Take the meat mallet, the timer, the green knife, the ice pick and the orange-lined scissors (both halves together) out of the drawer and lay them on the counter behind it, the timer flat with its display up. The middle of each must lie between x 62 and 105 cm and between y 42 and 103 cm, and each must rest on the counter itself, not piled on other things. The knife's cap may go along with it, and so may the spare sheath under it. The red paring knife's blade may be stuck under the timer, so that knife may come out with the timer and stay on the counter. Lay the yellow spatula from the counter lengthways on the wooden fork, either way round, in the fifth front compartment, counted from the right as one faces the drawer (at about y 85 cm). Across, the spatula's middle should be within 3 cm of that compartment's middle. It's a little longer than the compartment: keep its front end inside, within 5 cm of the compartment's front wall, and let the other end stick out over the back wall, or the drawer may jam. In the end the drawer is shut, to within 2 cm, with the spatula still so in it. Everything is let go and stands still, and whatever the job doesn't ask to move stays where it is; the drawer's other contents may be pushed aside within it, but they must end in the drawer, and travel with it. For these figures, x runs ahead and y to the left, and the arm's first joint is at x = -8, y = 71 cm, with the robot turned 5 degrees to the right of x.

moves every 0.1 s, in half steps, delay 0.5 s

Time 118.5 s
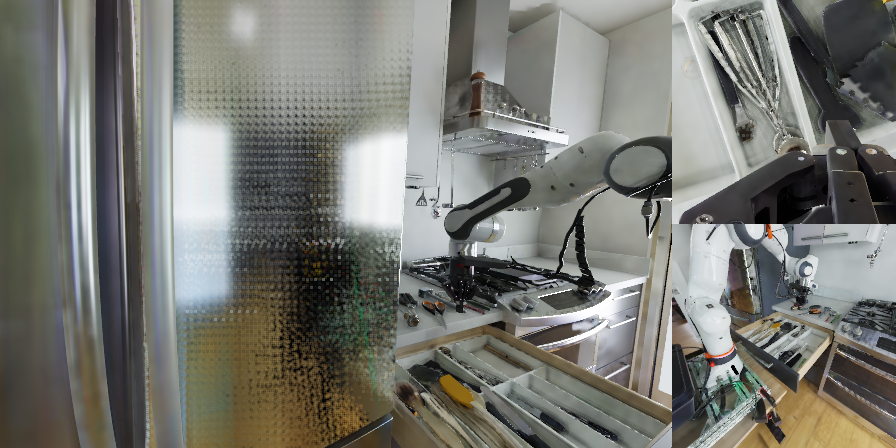C504 R606586466493598481402490485001e648477373

R577502488510494509500
R587504486511494511500
R572502492510494509500
R576502490510494509500
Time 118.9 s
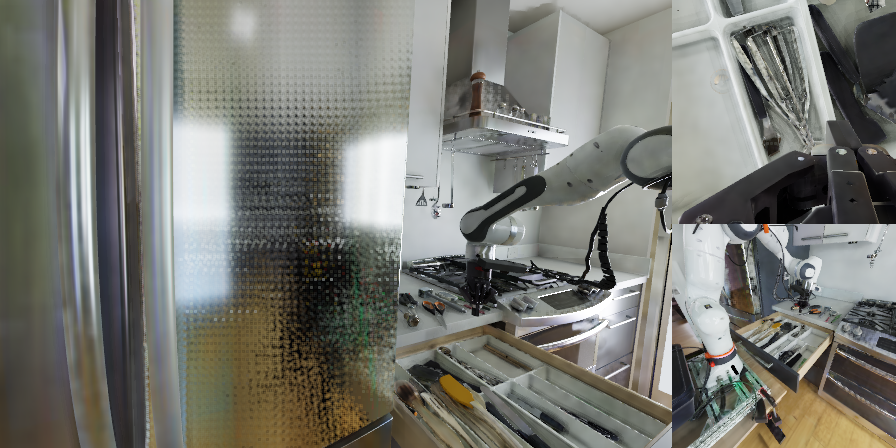C504 R616587464490598481402487484001e652474370

R579502491510494509500
R586504488510494509500
R571502494509496507500
R575502493509496507500
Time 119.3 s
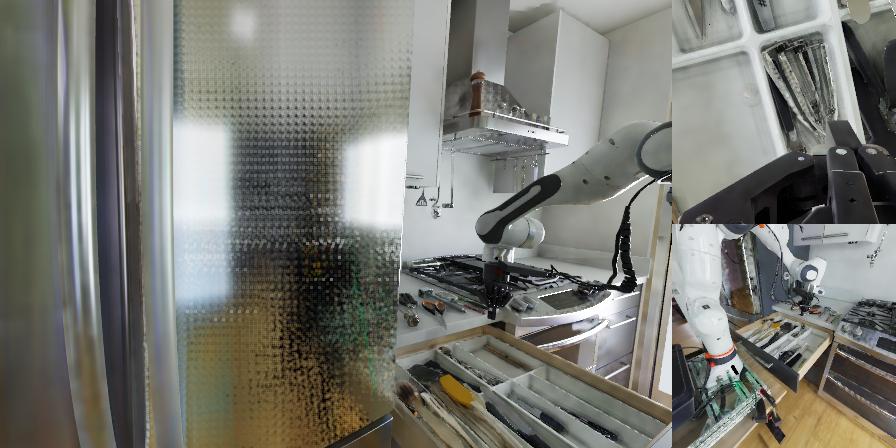C504 R627588460487597482403483482001e656471366

R578502490510494509500
R588504488510494509500
R573502494510494509500
R576502490511496506500
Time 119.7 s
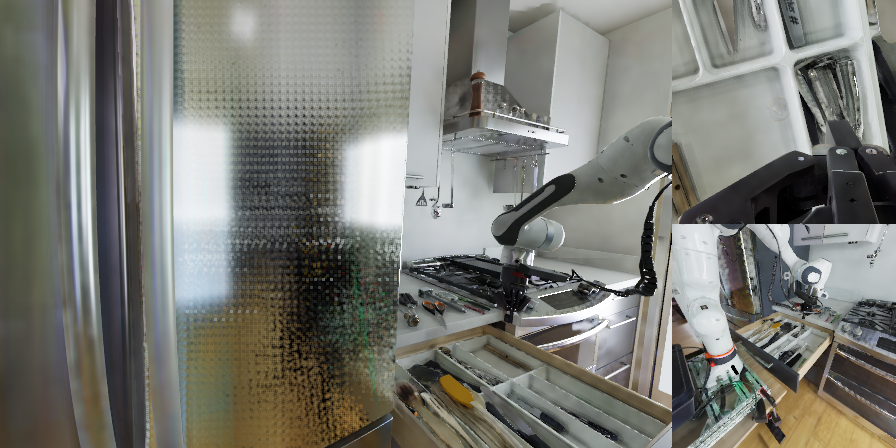C504 R639589457483597482404480481001e659469363

R576502486512494508500
R585502480512494508500
R570500486511496506500
R573500483511496506500
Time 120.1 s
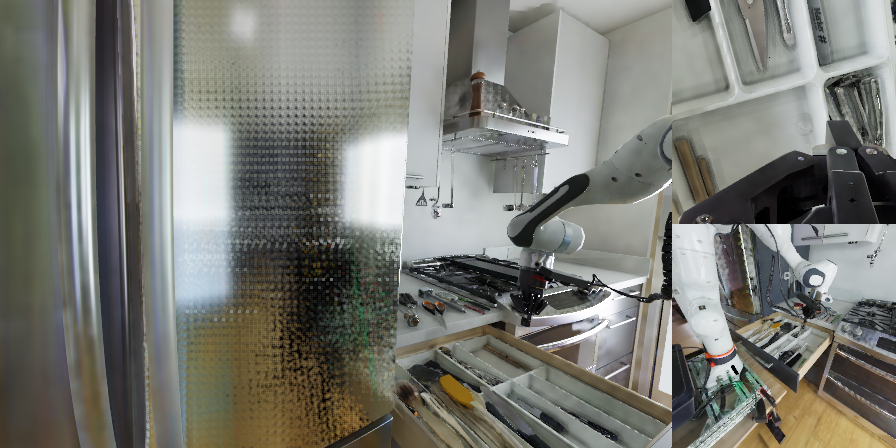C504 R652590453479596482405476480001e663468360

R573500478511494506500
R582502473509494507500
R570502480509494507500
R572500475510496504500
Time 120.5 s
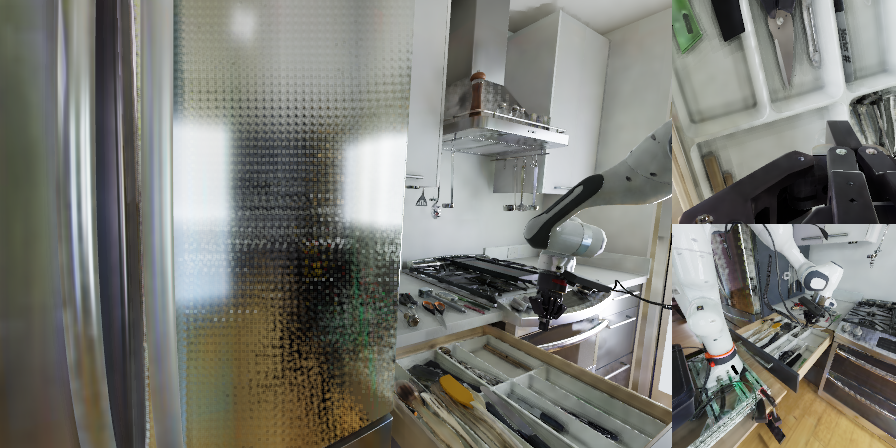C504 R662591449476595482406472478001e665467358

R571500468510496502500
R578500459509498501500
R565498469508498499500
R570498465507496497500
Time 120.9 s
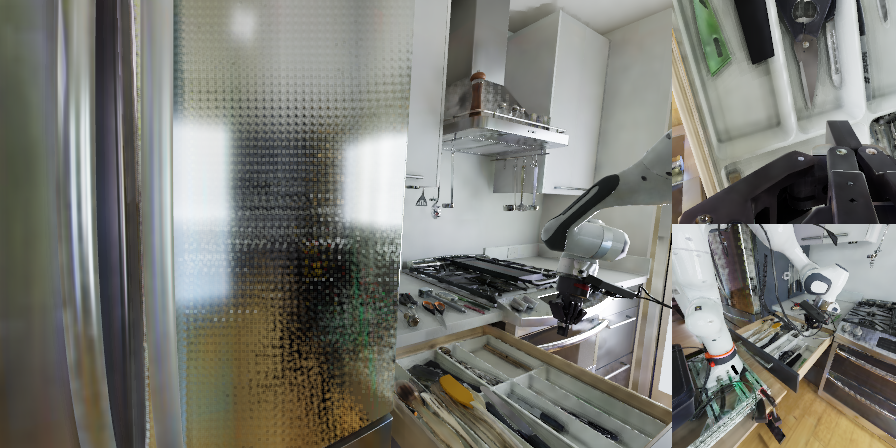C504 R671592445473595483408470477001e668466356

R572500460507496497500
R582502451507494495500
R572500460508494494500
R574500454508494494500
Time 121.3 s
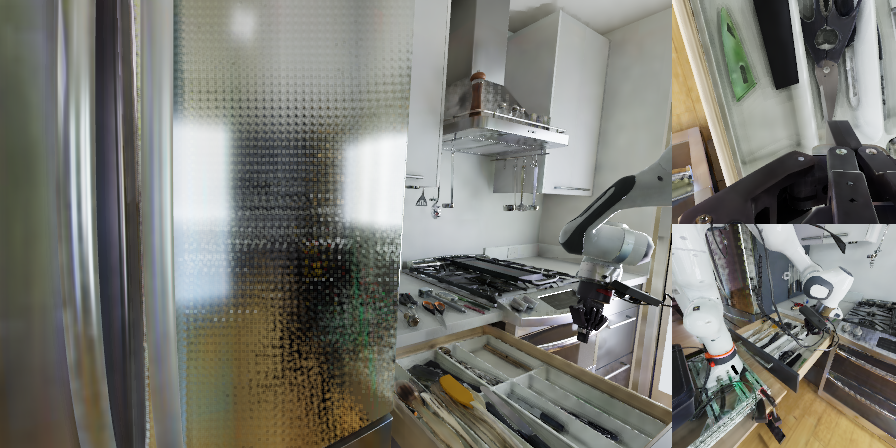C504 R681593438471594483408467477001e670465354

R573500451508494492500
R580502443508496492500
R569500457508496492500
R569500452508496492500
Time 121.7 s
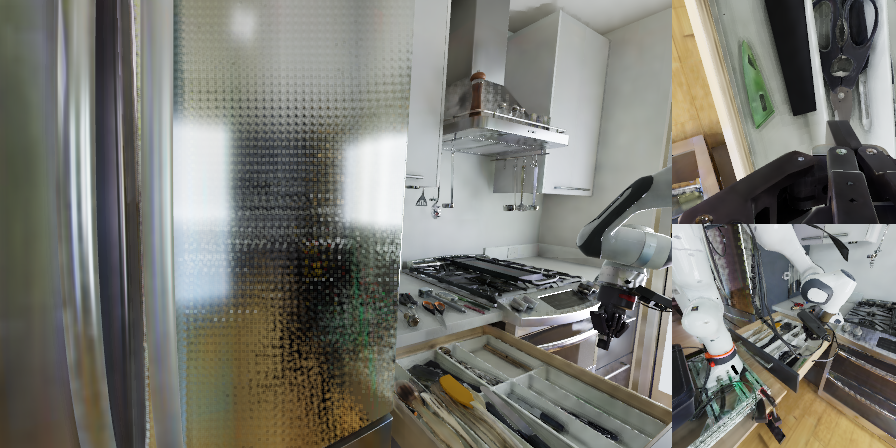C504 R690595430469594483409466477001e672464350

R572500449510494492500
R579502439510494492500
R569500452510494492500
R570498450508496492500
